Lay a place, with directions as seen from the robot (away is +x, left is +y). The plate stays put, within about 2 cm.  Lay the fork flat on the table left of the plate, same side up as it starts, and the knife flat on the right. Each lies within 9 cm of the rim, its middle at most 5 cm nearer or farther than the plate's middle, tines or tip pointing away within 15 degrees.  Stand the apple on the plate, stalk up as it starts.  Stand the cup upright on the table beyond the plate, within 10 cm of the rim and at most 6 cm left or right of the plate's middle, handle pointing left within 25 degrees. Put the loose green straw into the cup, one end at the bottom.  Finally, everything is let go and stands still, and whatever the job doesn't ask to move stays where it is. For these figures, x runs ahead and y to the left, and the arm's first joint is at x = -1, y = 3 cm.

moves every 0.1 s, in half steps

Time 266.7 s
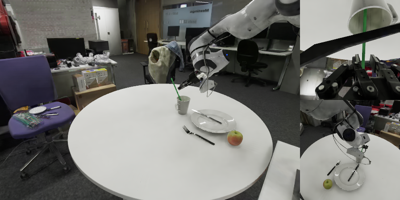C525 R548594499448568552430501429029e618487389

R567508435472500476500
R566524426467500472500
R566536419463500470500
R567542416463502470500
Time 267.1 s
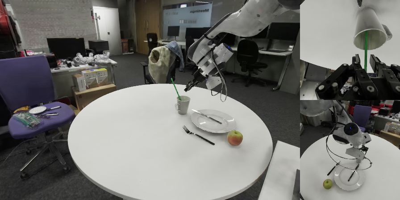C525 R560596492459581542430502428029e612479381

R568544418464502471500
R568548423464502471500
R569550427464502471500
R568550430465502470500
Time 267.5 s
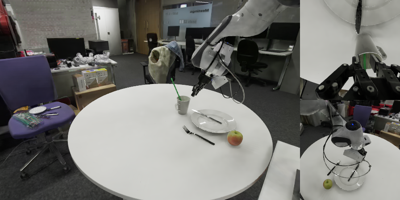C525 R570601484472591529430501428029e608476376

R567550431465502470500
R567550431467502469500
R563548436468502471500
R557544442472502473500
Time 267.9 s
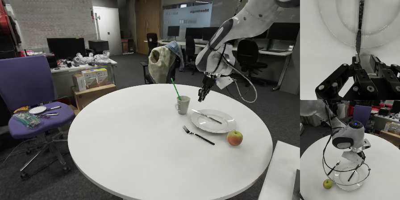C525 R578606477483597517430500429029e606476374

R549538450476502475500
R534532465483500482500
R528530469484500484500
R525530473486500483500
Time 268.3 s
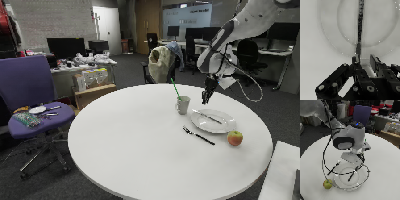C525 R584609472490599509430499429029e605476373

R527530475486502483500
R524530479487502485500
R523530480487502485500
R524530482487500485500
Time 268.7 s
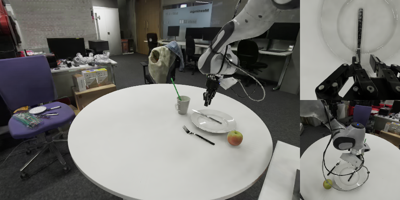C525 R586611469493600504430498429029e605476373

R525528483489500483500
R520526487490500485500
R515524490492500488500
R510522493493500490500
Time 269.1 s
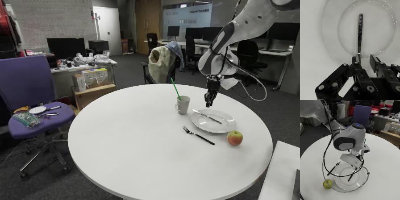C525 R588612468496600502430498429029e604476374

R509520496495500489500
R509518496495500489500
R509518496495502489500
R508518497494502492500
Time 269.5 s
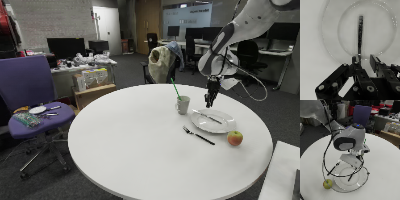C525 R589613467497600501430499429029e604476374

R506516498496500493500
R502512503
R501506504
R499502506
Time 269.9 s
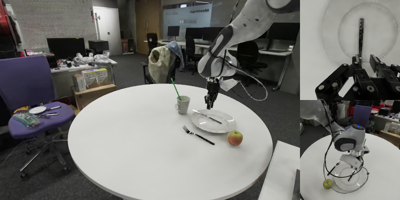C525 R589615467500600500430500429029e603478375

R498498504
hold
hold
hold
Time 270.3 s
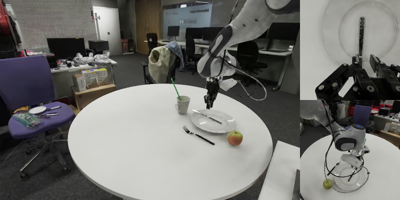C525 R589614467500600500430500429029e603478375

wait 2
R501524497
R502546496
R501548497
R498556501
R496554508
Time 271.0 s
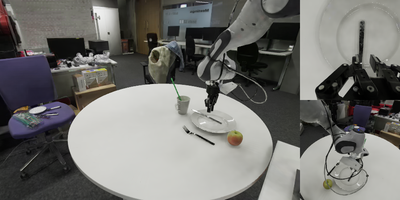C525 R590620466501600497430499429029e603480377

R492550510505498504500
R492544513505500504500
R490534514506500506500
R490528514506500506500
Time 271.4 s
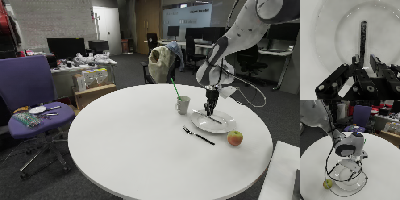C525 R591626465502600497430500429029e601483380

R490526514506500506500
R492524513506498506500
R492524513506498506500
R492524513506498506500
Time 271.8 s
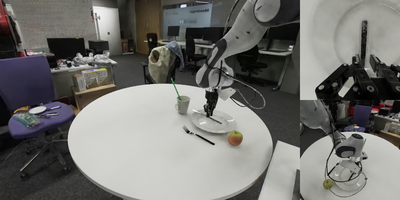C525 R590629465503600497429500429029e601485381

R492524513506498506500
R492518513506498506500
R493514512506498506500
R493510512506498506500
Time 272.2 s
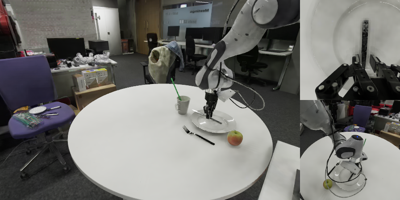C525 R590630465503600497429500429029e600486382

R492506510504498507500
R492506510504498507500
R492506510504498507500
R494506509505498504500
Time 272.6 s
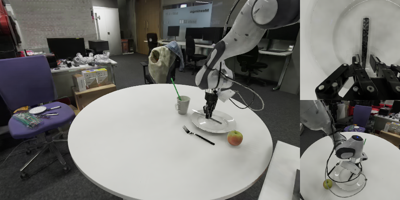C525 R590631466501600499430500429029e600486382

R497504507
R497502502
R498500501
hold
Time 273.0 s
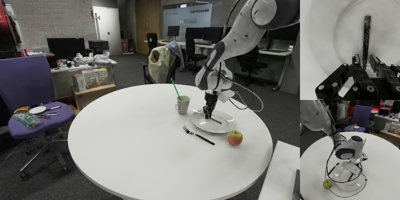C525 R589631467500600500430500429029e600487383

hold
hold
R501498497500500500472
R501500497500500500472
R501500497500500500475
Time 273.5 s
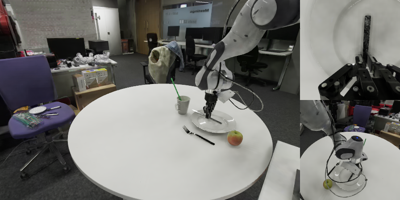C525 R589631467500600500430500428016e600487383

R501500497500500500485
R501500497500500500490
R501500497500500500491
R501500497500500500490
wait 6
R502486499
R502472499
R508452502
R515432504
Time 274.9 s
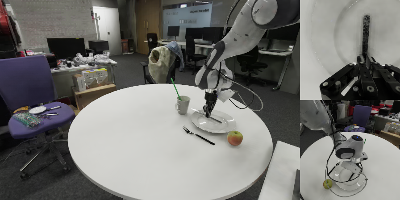C525 R589630468500600501430500429010e600486382

R521424503
R525424498
R522442490493498497491
R517462486495498496491
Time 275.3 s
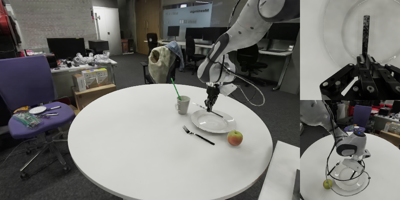C525 R591622471498600502429500429010e603482380

R513478484494498494491
R512486482494498494491
R510486483494498494491
R512486485494498494491
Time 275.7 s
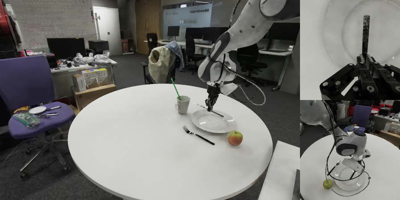C525 R592621470498600501430499429010e603481379

R509486489497498495491
R507486493
R502492496
R501496497
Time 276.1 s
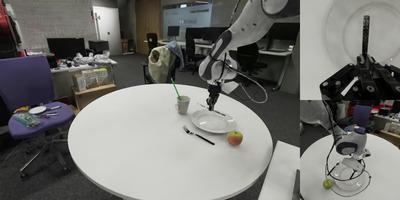C525 R593619468500600500431500428010e603480378

hold
hold
hold
hold
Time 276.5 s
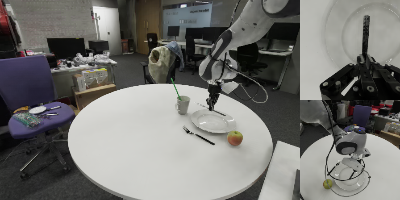C525 R593619468500600500430500428010e604480378

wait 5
R521492513
R542482523499500498491
R564476534498500497491
R574470542495500496491
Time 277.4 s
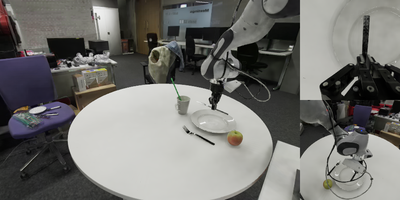C525 R599617470502600500429501430010e605480378

R579472546493498497491
R580478547492496498491
R578494548493494500491
R580510550494494499491
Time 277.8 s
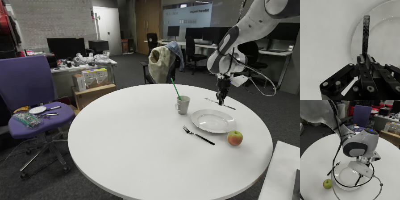C525 R611613475504600497428501431010e608480380

R575536551493494497491
R570556550493494497491
R555574545492494496491
R540580541493494497491
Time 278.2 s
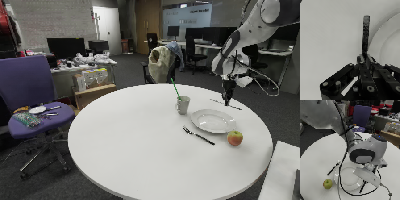C525 R621617479506600495428501431010e610484385

R523572535494494499491
R509564528496494501491
R500556524497494502491
R496548522498494504491
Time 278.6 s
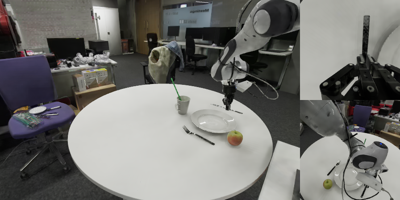C525 R625626481510599493428502430010e609491390

R493542522499494506491
R493538522500496507491
R493532522500496507491
R493530522500496507491
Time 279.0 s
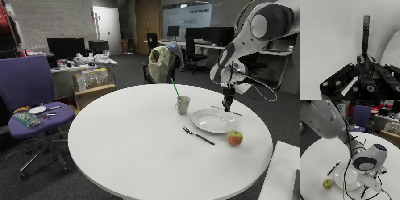C525 R625630481511599492429502430010e609494392

R492532520502496506491
R491534518503496508491
R491532518503496508491
R492528520503496508491
